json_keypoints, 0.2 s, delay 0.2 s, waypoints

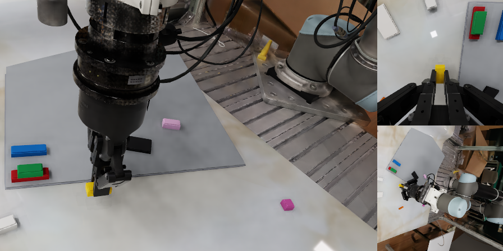R 622 39 46, 1 1 -100, -37 -93 -1, 15. Camera 833 290 427, -65 -45 -61, -70 67 25
{"arm": {"points": [620.7, 38.1, 165.9, 628.8, 55.1, 46.1, 616.0, 23.0, 45.7]}}

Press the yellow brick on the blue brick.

{"arm": {"points": [628.0, 12.9, 177.9, 631.5, 22.4, 57.9, 624.0, 3.9, 57.9]}}
